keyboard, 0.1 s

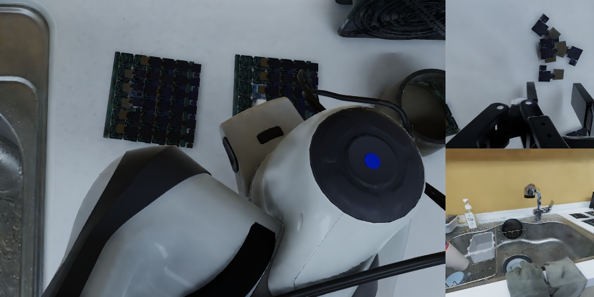R 120 665 70, 0 100 0, -35 0 -94, 36. Camera 699, 12 97 23, 99 -12 0

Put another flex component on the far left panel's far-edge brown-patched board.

-
